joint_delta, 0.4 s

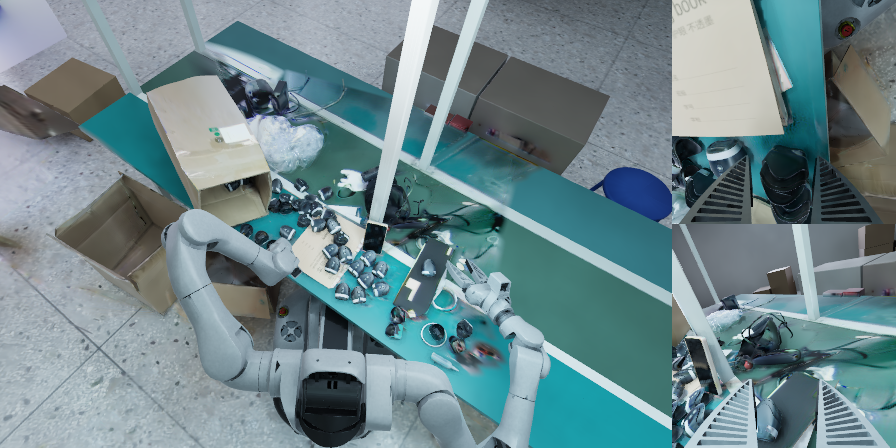R joints -128 -29 57 -131 55 -48 34, 435 -402 157, 86 35 -38, 27 -93 -24, 67. L joints -38 32 151 -139 -13 63 -29, 509 243 38, 52 24 -82, -69 68 -24, 69. Camera -160 -4 1347, 52 2 -85, 6 -100 2

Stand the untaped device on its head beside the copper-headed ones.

R500500500500500500500502 L499498500502494500499501
